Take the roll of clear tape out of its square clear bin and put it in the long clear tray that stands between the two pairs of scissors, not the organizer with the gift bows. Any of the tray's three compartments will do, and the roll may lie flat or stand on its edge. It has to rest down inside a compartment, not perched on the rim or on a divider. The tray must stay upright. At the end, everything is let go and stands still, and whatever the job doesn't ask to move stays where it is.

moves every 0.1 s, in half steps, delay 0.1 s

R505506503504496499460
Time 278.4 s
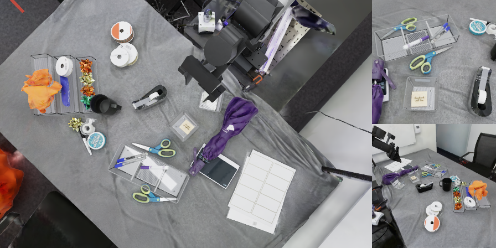C587 R506645284448567447428499569074

R511514505511492498460
R526534514524480495473
R540556523539470490495
R562590535561454483512
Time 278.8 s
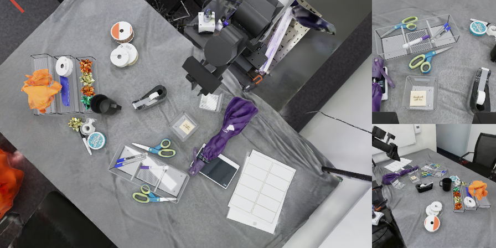C587 R507645285449568447426496567030

R580620545577440477500
R581646551590432473500
R579658559597430471500
R564656560588440475500
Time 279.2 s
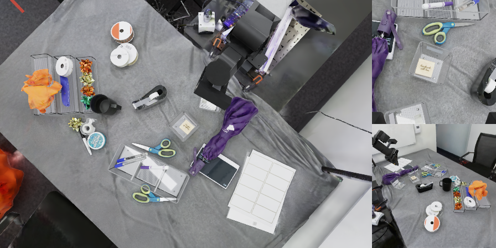C587 R516659287469586460408484536033

R551650563577450477500
R532622559555470486500
R516598547537482492500
R509572535524490495500
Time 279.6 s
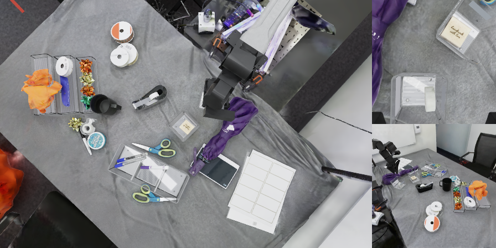C587 R522675292482596479402485515033

R502558519515494499500
R499544514511496498500
R501538515511498498500
R502532517513498497500
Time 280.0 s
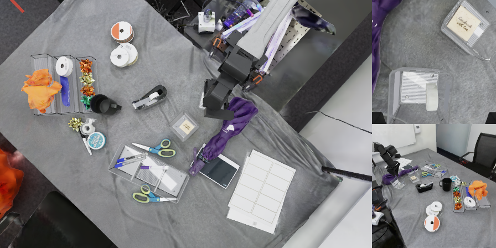C587 R522680293483596480402485512033

R506532518513498497500
R508532520515498495500
R507532522515498495500
R508528520513498495500
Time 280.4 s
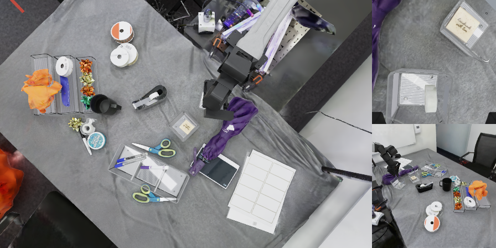C587 R522681293483597482402485511033

R505518513509500498500
R503506507
hold
hold
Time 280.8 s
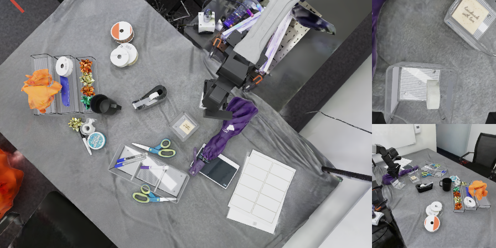C587 R522683295484598486402485510033

hold
hold
R500524492501502506500
R496548483501506513500
R493566478502506511500
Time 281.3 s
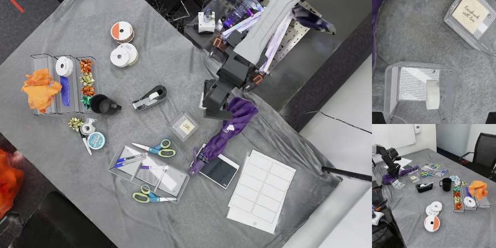C587 R523685295483598487402484509033

R487564477496508507500
R481542475492508508500
R474530478490508508500
R472524479490506506500
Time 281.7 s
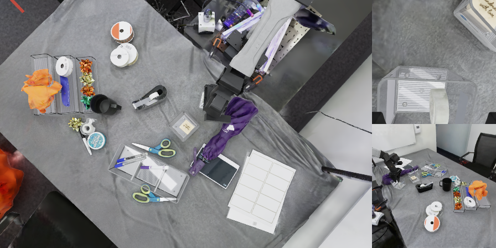C587 R523695295481598491402482509033

R473524486491506504500
R477518491493504503500
R483516494493506503500
R485516493493504503500
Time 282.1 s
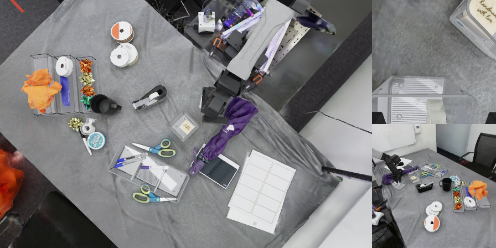C587 R521699293479597489402480510033

R491518496
R491516496
R491514496
R489514493
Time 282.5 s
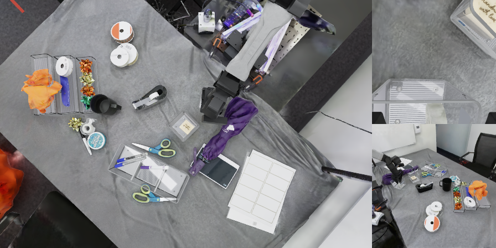C587 R521702293479597488403480511033

R491510494
R491506496
R491502496
R493500496
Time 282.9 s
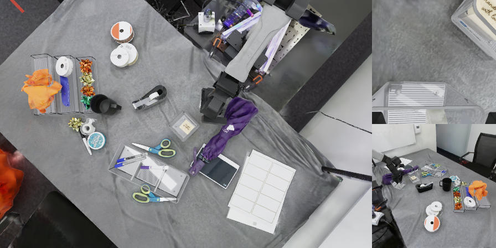C587 R521703293479597488403480511033

R492500498
R492500498
R494500499
R496500499
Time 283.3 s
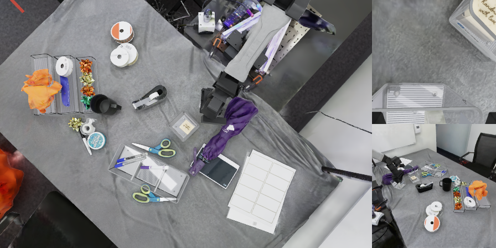C587 R520703293478597487403479512033

hold
hold
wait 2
R500500498500500498467
R500500498500500498467
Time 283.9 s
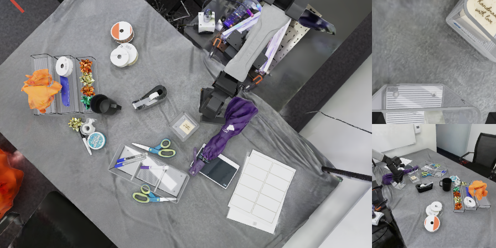C587 R520703293478597487403479512027

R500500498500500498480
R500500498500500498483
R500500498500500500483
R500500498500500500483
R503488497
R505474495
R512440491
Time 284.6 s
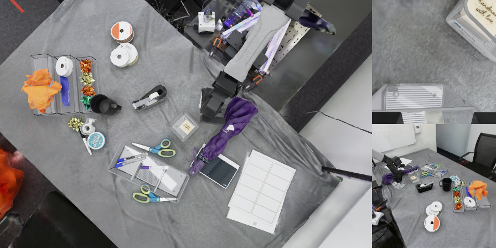C587 R520703293478597487403480512018

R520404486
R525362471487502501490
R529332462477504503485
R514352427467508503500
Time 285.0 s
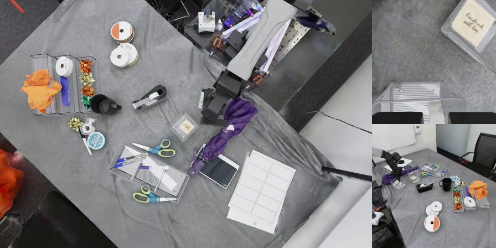C587 R520688288477596484403479514000

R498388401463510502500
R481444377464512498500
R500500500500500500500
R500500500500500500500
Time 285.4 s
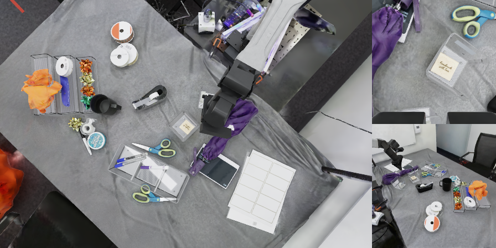C587 R516675273472591469405479522000

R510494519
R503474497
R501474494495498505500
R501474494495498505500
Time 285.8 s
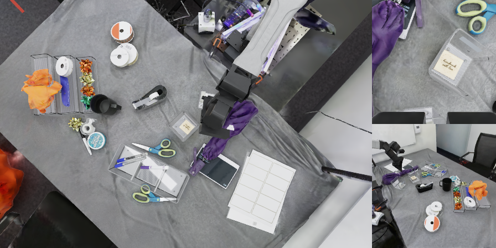C587 R517678275474592472404480521000

R514474536505492505534
R526474576515486505534
R538476613525482506529
R546486642536480506507
R530506613534486504500
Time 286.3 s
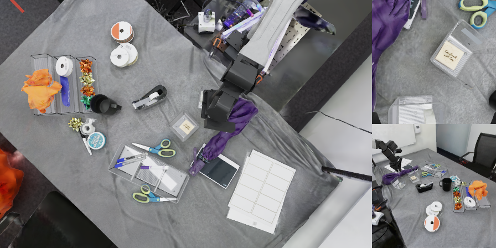C587 R520675283474593473404478515036

R513522577526490504500
R498534543516494504500
R491540529509496504500
R486534517505498505500
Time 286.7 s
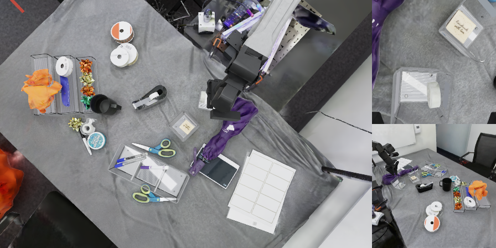C587 R523679294477596484403478507035

R484526507503498507500
R485516501501498506500
R489514504501498506500
R492512506
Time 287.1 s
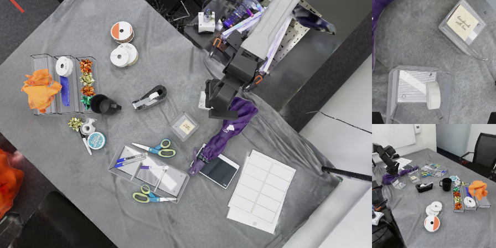C587 R522680293476595482403477507035

R494512509
R496508509
R496508509
R496506509
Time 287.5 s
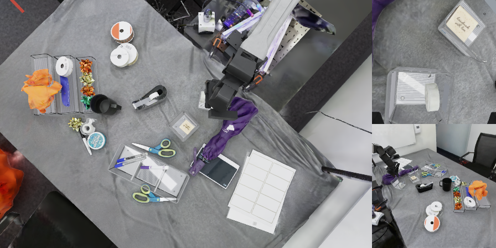C587 R522682294476595483403476507035

R496502507
R495498503
hold
hold
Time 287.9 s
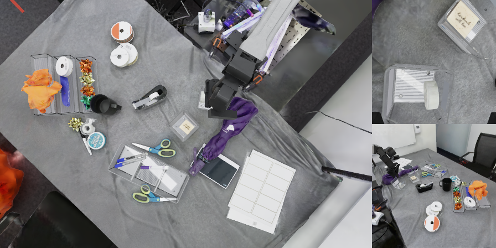C587 R521682295474595484403475506035

hold
hold
R499526494502502498500
R499556487505504497500
R501554488505504495500
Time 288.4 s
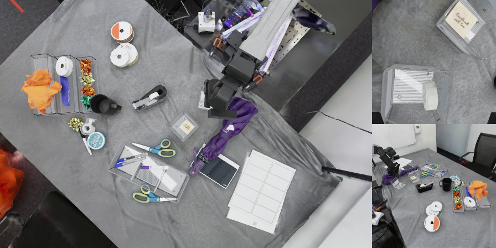C587 R521684294474595484404474506035

R499564487505504495500
R498558483
R498548483
R491544488
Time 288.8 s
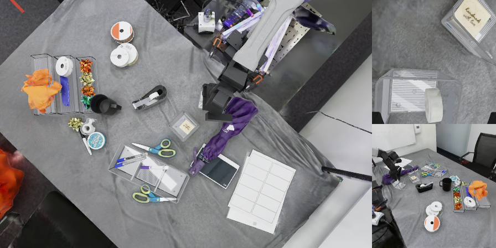C587 R520693294476596487403476506035

R484536490
R479534491
R482532496
R491530496
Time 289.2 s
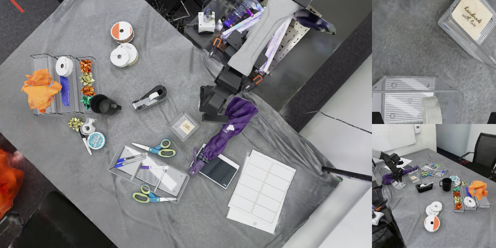C587 R518696293474596486403475508035

R499530496
R503532497
R505530497
R505528497
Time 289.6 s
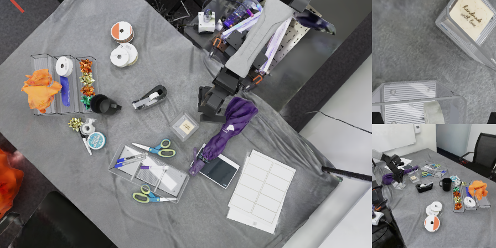C587 R517699293474596486404475508035

R505526497
R505522497
R507520497
R507516497
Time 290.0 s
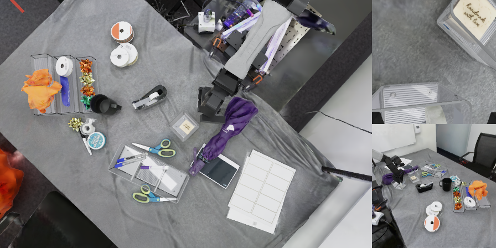C587 R517701293474595486404475508035

R506514499
R506514499
R506514499
R506512499
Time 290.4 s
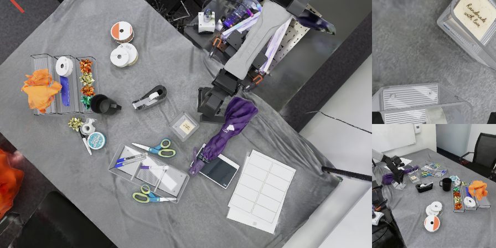C587 R517702293474596486404475508035

R506508499
R505504497
R505502497
R505502497
R505500497
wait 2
R500500500500500500466
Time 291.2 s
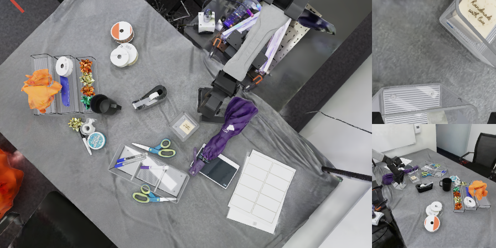C587 R517703293475596487403475508035

R500500500500500500466
R500500500500500500480
R500500500500500500484
R500500500500500500484
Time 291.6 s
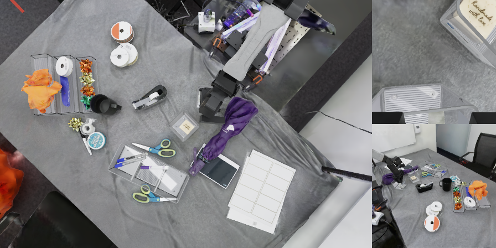C587 R517703293475596487403476508017

R500500502500500500484
R502488500
R507476497
R514440493
R521404488
R527358471487504501490
R528326457472508504490
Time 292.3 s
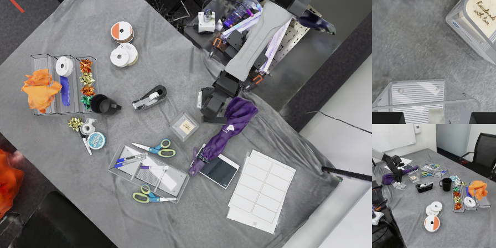C587 R519695291476596488403477506017

R511348425463512502490
R494384398461516499490
R476440371462516495490
R463476356463516494490
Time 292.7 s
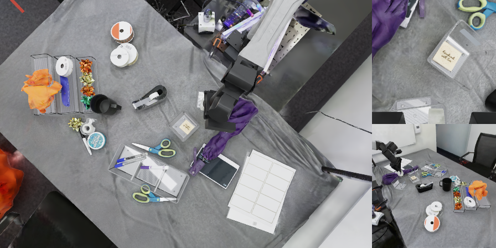C587 R517676278471591471405475515017

R455496344458514495490
R446488330451514499490
R437474316444516504490
R433464306439516505490
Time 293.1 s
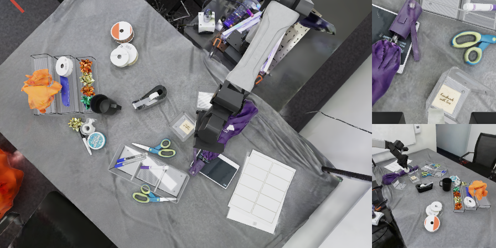C587 R509679255471587459405481527017

R434468313439514505490
R440474322444514504490
R447482344450512503490
R454486360454510504490
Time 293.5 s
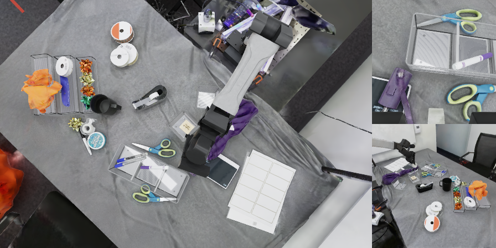C587 R499681230466575443408487537017

R463484385462506504490
R469482401470504504490
R477474423479502503490
R485470439483502502490
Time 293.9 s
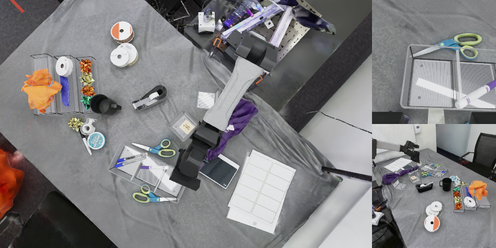C587 R494685218464569437409490541017

R495470460487500501490
R500474471490500500490
R503480478492500500490
R502482480492500500490
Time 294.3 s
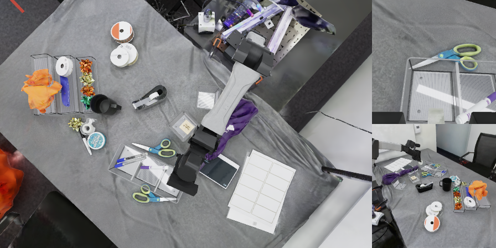C587 R492683215463566435410491542017

R502482480492500500490
R502482480492500500490
R502484482494500501490
R501486486
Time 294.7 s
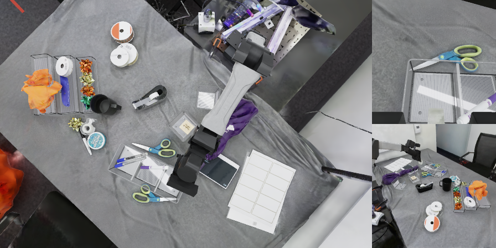C587 R493683214463565434410491542017

R500492492
hold
hold
R500504502
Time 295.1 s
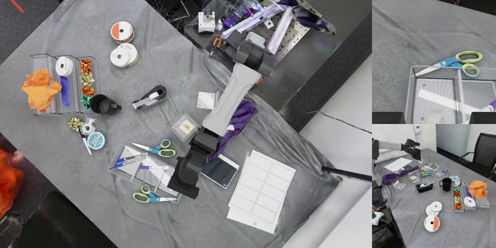C587 R493681212463564432410492542017

hold
hold
hold
R493502486
R487506468
